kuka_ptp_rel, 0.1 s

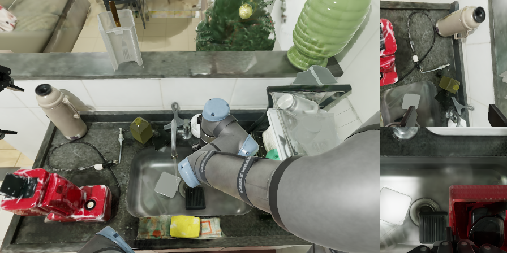R joints -56 -109 -126 -35 91 33, 462 -118 106, 0 1 -100, 1 -100 -1, 4. L joints -45 -53 -111 -87 71 -42, 367 323 536, 46 -1 -89, 88 -11 45, 87. Camera 83 -30 901, 55 -2 -84, -3 -100 1

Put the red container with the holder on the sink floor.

R: PTP_REL {A1 -0.02, A2 -3.16, A3 -0.74, A4 3.90, A5 0.00, A6 -0.03}
R: GRIP(0.3)
L: GRIP(87.2)
